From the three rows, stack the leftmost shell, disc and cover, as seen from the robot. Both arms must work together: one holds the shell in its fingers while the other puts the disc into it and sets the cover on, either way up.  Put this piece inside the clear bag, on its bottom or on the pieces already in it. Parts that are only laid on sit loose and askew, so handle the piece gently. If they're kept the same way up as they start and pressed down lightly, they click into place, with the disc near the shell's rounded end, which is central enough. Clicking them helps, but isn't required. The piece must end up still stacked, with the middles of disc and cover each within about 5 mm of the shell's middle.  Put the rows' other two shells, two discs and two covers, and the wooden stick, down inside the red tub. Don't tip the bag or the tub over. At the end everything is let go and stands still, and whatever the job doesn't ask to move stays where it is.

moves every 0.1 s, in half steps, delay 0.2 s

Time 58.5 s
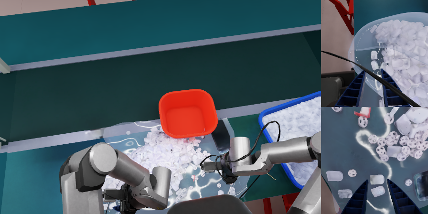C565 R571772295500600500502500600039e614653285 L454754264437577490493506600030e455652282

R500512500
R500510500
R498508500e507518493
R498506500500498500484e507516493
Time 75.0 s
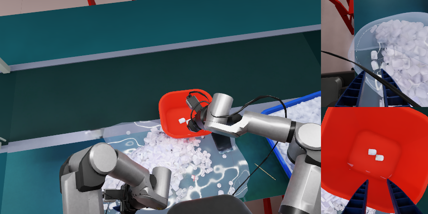C565 R541743342488595529585495552038e603655292 L454754264437577490493506600030e455652282

R528470461501494494500e530472481
R517482476e519484488
R509492491e509494493
R504498498
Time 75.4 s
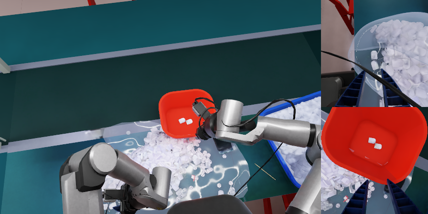C565 R547737333490595529582492556038e609649289 L454754264437577490493506600030e455652282

hold
hold
hold
hold
hold
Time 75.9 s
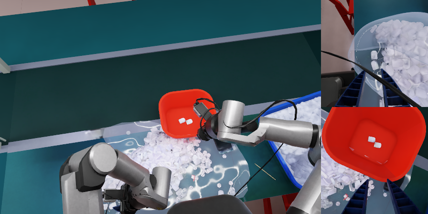C565 R547736333490595529582492556038e610649288 L454754264437577490493506600030e455652282

hold
R513528475496494496500e504508496
R545594412486480484500e515530489
R576656327472466477500e528554479
R585666263462460478500e535564469
R571628256459462488500e534558465
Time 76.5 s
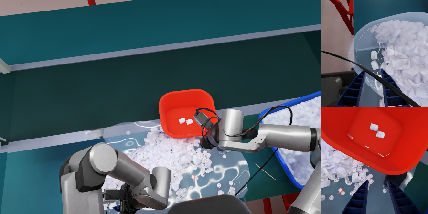C565 R556753317496598520573489567038e613653286 L454754264437577490493506600030e455652282

R542572321470474495500e525536472
R518526421488490499500e511516489
R502504482
hold
